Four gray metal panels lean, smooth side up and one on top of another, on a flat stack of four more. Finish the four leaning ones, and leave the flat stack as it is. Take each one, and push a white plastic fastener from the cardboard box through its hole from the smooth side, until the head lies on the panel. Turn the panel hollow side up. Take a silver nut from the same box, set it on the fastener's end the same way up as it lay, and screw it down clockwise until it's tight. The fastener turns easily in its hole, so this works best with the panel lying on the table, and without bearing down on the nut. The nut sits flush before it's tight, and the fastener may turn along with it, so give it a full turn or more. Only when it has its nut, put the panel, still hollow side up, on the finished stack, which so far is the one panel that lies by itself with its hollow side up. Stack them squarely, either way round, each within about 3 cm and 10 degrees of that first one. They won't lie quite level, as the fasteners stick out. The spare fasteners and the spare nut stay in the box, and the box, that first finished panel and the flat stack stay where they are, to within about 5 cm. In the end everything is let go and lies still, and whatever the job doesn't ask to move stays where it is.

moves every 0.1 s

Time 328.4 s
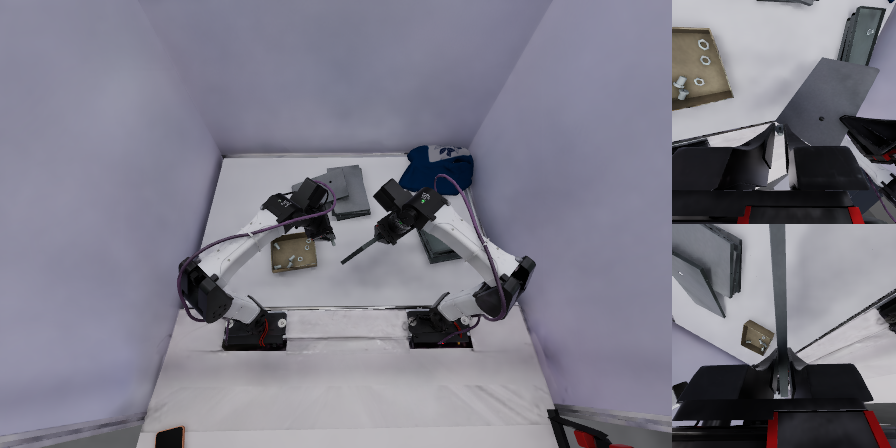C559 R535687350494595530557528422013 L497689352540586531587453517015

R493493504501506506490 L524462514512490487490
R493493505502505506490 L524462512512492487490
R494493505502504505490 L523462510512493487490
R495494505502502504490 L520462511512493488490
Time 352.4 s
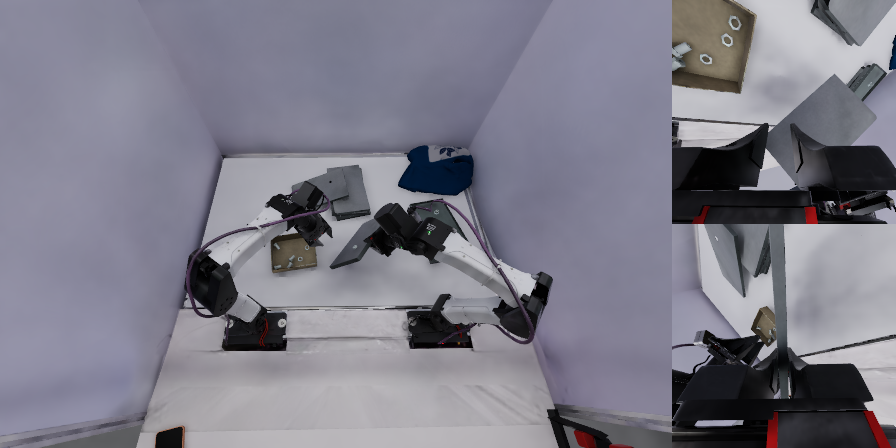C559 R527689349475582552565554447013 L491702355527593523573465559038

R506512499511466472490 L466517511494479507500
R506509498512461470490 L466520511493479508500
R506507497510466474490 L470518510495481507500
R506506497511463471490 L467521509493480508500
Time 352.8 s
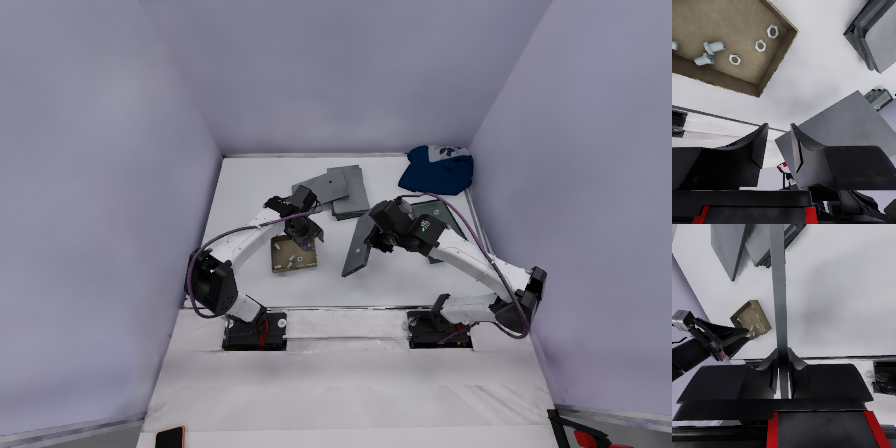C559 R527690349475581553587543475013 L484708353519597517566475571038

R507508497512460469490 L465525509492479509500
R508508497510466472490 L469522510493481508500
R509509497510462469490 L467527509492481509496
R510509498512459466490 L467530508492481509500
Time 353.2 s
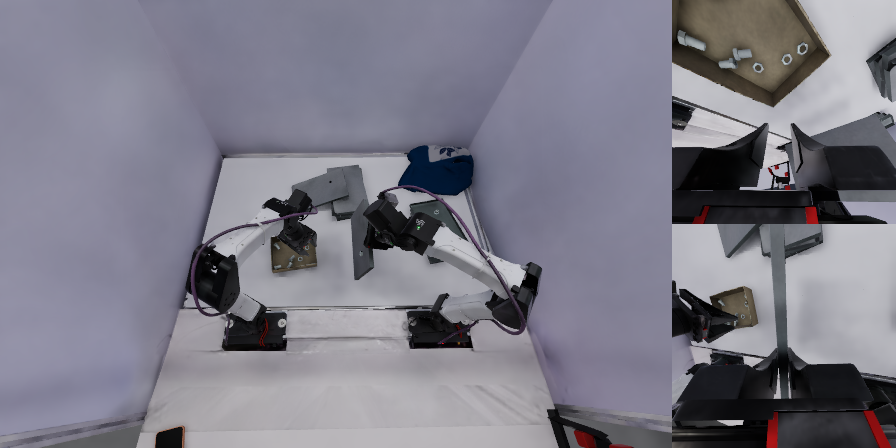C559 R526689349473581553596526509013 L477716352511599508558487581036

R510508498510466471490 L472524509494484508500
R512509496510462468490 L471528509494484509500
R513508497512459466490 L472529511494484508500
R512507498514453461490 L474538511496485508500
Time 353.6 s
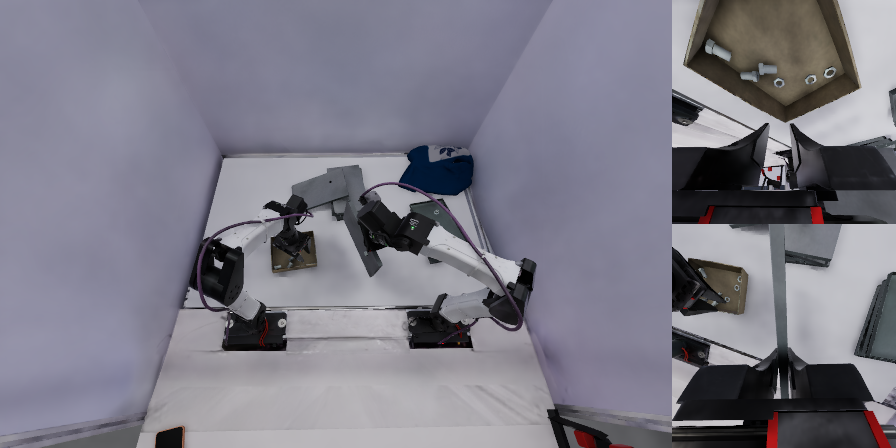C559 R525689349472580553590502544013 L471725349504600498549500587035

R512508497515449458490 L478543513498487507500
R513508498515448457490 L486530516502491505500
R515507499516448456490 L490515521505492503500
R516506501517447456490 L491513522506493503500
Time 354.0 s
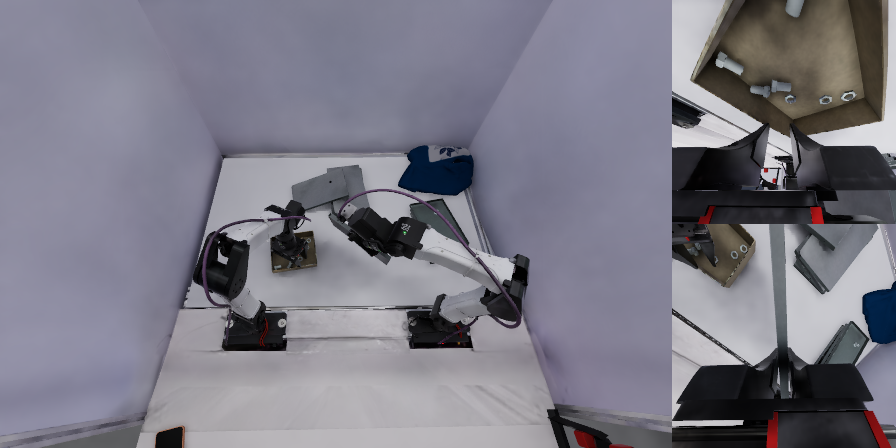C559 R524690348471580552557471577013 L468730347502600493546505589035

R516506501517447456490 L491513522506493503500
R516515492520459464490 L491513522506493503500
R515524482522471474490 L491513522506493503500
R516532474524480483490 L491513522506493503500
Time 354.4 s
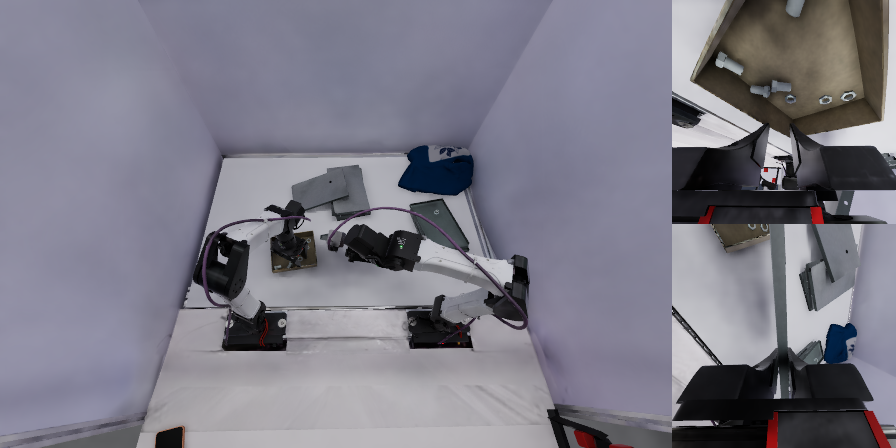C559 R524694344470578554514447584013 L468730347503600493546505589035

R514527474526486490490 L491513522506493504500
R510520481529491496490 L491513522506493504500
R508518484530494498490 L491513522506493504500
R508519485530497498490 L491513522506493504500
